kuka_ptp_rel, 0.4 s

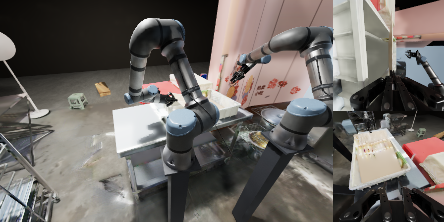R joints -103 -134 -70 -72 129 -100, 717 -433 252, 6 64 -77, 99 -11 -1, 40. L joints -62 -128 -115 -68 22 44, 573 167 169, 21 -94 -27, 6 -27 96, 4. Camera -411 431 671, 84 -15 -51, -18 -98 0

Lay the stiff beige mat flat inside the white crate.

R: GRIP(40.0)
L: PTP_REL {A1 0.05, A2 0.01, A3 0.00, A4 -0.17, A5 0.02, A6 0.17}
L: GRIP(0.0)
